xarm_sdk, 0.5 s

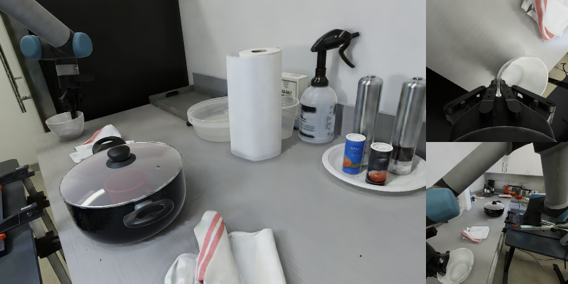R 410 491 63, -16 -14 -98, -72 -66 21, 7. Camera 256 -678 387, 51 74 -43, 79 -60 -10
arm.set_servo_cartesian([410.4, 490.6, 62.9, 167.7, 0.2, -47.6])
arm.set_gripper_position(65)

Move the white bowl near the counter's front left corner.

arm.set_servo_cartesian([410.8, 491.0, 65.9, 167.8, 0.2, -47.6])
arm.set_gripper_position(334)
